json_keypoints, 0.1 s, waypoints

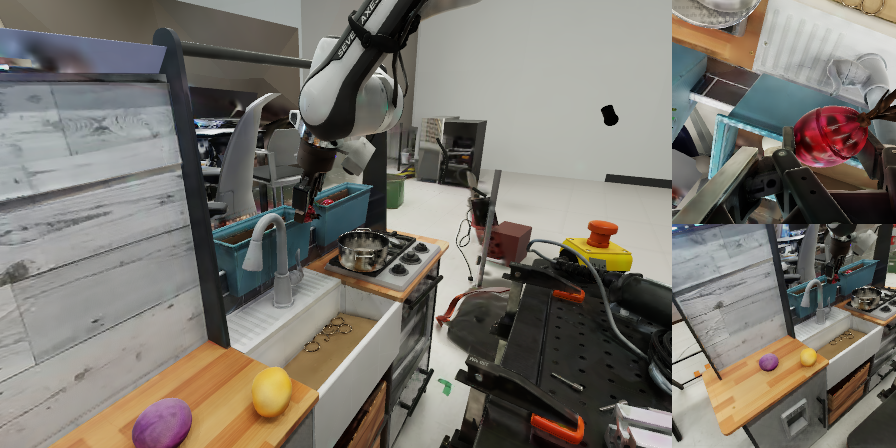R 778 -97 305, 33 -5 -94, -35 92 -17, 49. Camera 299 455 542, 55 -76 -34, -81 -58 0
{"arm": {"points": [739.3, -91.3, 418.1, 790.3, -128.7, 310.5, 766.5, -65.1, 299.1]}}

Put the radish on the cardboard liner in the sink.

{"arm": {"points": [699.2, -86.9, 368.8, 741.2, -103.5, 256.7, 731.9, -76.5, 252.9]}}
